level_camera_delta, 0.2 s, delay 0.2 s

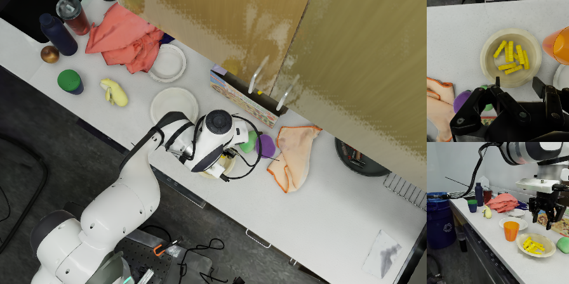R 12 1340 255, 0 100 0, -80 0 59, 62. Camera 1460, 0 98 20, 100 0 0

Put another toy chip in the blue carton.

R492545486500493500459
